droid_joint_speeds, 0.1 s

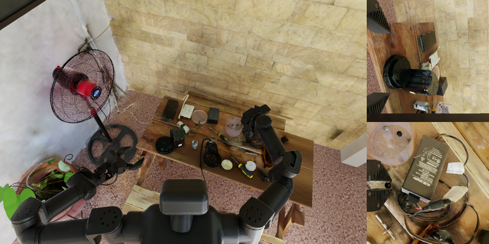R joints -71 -50 67 -63 -152 17 -81, 573 -410 96, 10 -12 -99, -86 -51 -2, 11. L joints -80 98 -115 -124 64 -8 -6, 423 247 140, 70 -58 -42, -64 -77 0, 99. Camera -98 0 1244, 55 -1 -83, 0 -100 1

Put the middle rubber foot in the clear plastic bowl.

[-0.38, 0.18, 0.53, 0.09, 0.18, 0.11, 0.37, 1.00, 0.00, 0.00, 0.00, 0.00, 0.00, 0.00, 0.00, 0.09]
